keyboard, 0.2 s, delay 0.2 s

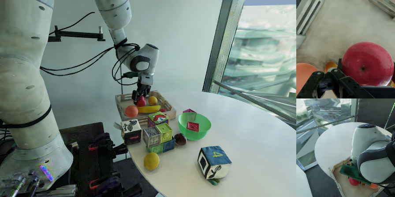R -39 448 789, -19 97 11, 61 3 79, 72. Camera 493, 2 47 88, 100 -4 0

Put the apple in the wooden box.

> x40
